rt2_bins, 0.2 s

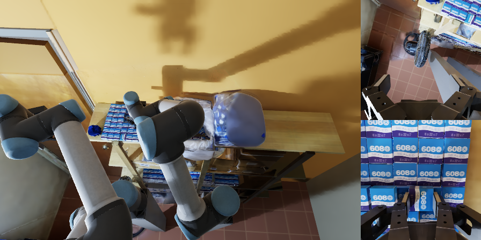R 446 242 24, 0 0 -100, 0 -100 0, 32. L 163 498 355, 2 0 -100, 33 -95 0, 85. Camera -151 -36 1126, 51 3 -86, 5 -100 0

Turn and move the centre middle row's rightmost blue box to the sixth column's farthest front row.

0 128 128 128 128 129 128 110 128 128 128 128 128 128 0
